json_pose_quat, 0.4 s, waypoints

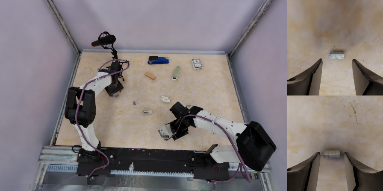R 145 -139 25, -16 29 -94, 87 48 0, 40. L 382 241 40, 26 22 -94, 63 -78 0, 48. Camera -88 31 913, 46 3 -89, 4 -100 -1
{"right": {"position": [0.145, -0.139, 0.025], "rotation": [0.147, -0.500, -0.849, -0.087], "gripper": 0.040}, "left": {"position": [0.382, 0.241, 0.040], "rotation": [0.059, -0.928, -0.330, -0.163], "gripper": 0.048}}

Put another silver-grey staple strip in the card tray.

{"right": {"position": [0.146, -0.137, 0.045], "rotation": [0.146, -0.521, -0.836, -0.092], "gripper": 0.019}, "left": {"position": [0.380, 0.238, 0.030], "rotation": [0.060, -0.929, -0.328, -0.163]}}
